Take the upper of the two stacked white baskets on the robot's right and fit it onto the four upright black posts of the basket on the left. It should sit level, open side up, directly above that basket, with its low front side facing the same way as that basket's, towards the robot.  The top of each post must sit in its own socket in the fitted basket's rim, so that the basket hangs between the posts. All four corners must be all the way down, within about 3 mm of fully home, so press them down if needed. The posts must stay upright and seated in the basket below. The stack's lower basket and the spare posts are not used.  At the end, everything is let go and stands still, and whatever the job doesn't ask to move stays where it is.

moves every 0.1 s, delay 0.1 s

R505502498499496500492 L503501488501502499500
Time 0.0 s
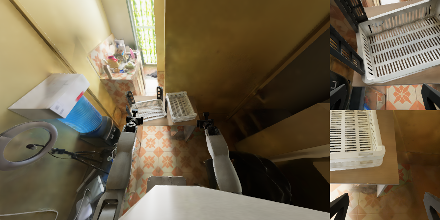C554 R589690355509563577599485501089e580657204 L436687358489560579599517501089e447658206 E500553

R510505495497491501492 L506500478502505498500
R521507491496486501488 L509503467502507497500
R530509489495484500492 L507505463501507498500
R532512487495482499488 L508503463502508498500
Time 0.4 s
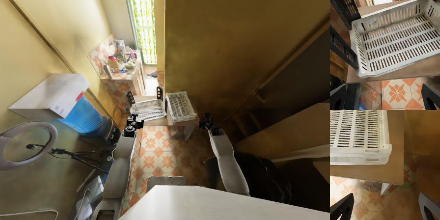C554 R590691354496565576598488515075e590656204 L440688349497559581599513495089e445657197 E500553

R530511487495482499492 L508502463502508498500
R522507491496488499500 L503502475501505499500
R520508491496488500492 L504502474501505499500
R518508491496485501492 L508499471503506498500
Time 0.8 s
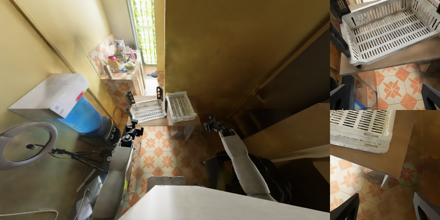C554 R600694350481569570593489535063e610649204 L443689336505558581599510486089e441654183 E500553

R516508492496488500500 L506498475502505498500
R524505494497490499493 L505505470500506498500
R522503494497487501492 L507503468502507498500
R518503495497488501500 L504499474503506499500
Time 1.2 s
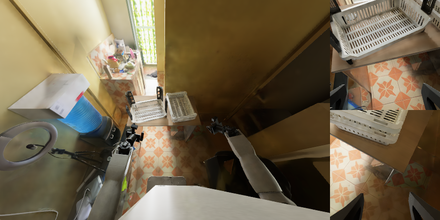C554 R605698346468572562585493552051e621644205 L446689326514555582598507479089e438651173 E500553

R522505494496489499500 L506504469501506498500
R521504493496486500500 L509502467501507497500
R518503495497489500500 L506499474502506498500
R523503495497489500500 L506503471501506499500
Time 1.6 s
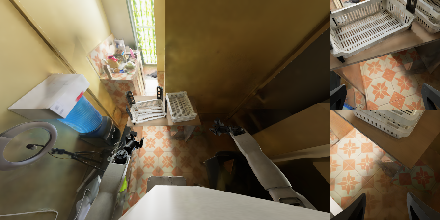C554 R610702342456574551574497567049e629638209 L449689314522552582596504471089e435646162 E500553

R523504493496486501500 L508502467502507498500
R518504495497489500500 L506499474502506498500
R523502497497489499500 L505503471501505498500
R522504493496485500500 L508502469502506498500
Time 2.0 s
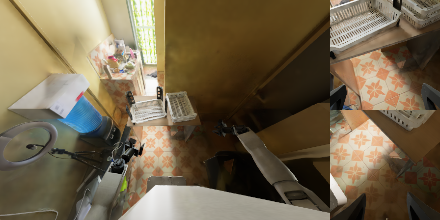C554 R616704339448576539562502579049e635633214 L452690303530550581593502464089e432640152 E500553

R519503496497489500500 L506499476502505499500
R521501498498492500500 L505503477500505499500
R517502495497490500500 L505501479501505498500
R517503495497490500500 L504498482502505499500
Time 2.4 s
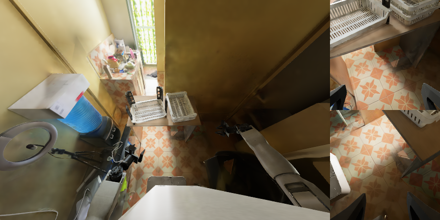C554 R622706337441576527548506588049e637630220 L454691293537548580591500458089e430635145 E500553

R514501498498493500500 L502500486501504500500
R511499500499496500500 L503501488501503499500
R508499499499496500500 L503499490
R507500497499497500500 L503499491501502499500
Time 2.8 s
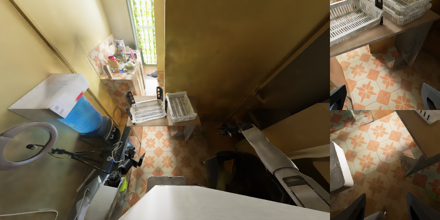C554 R626707336438576520539508592049e638629225 L456691288540546579589500455089e428631141 E500553

R507500498499497499500 L502499492
R506500498499497499500 L502500493501503500500
R506500498 L502499493501503500500
R506499498499498500500 L501499493e504498495
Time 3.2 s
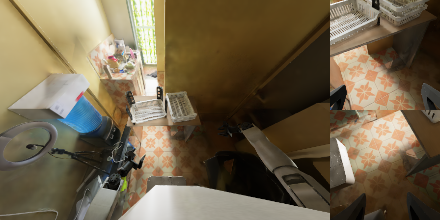C554 R627708335438577517536508593049e638628227 L457691285542545579588499453089e428630140 E500553

R506500498 L501499495e507499496
R505499499
R503498500
R503499499
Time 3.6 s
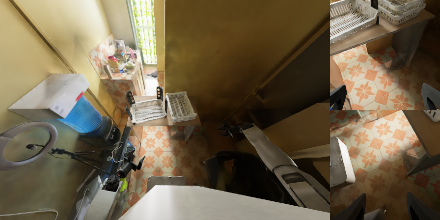C554 R628708335438577516535509593049e638628228 L456691283543545578588499452089e429629138 E500553

R502499499
R502499499
R502499499
R502499500
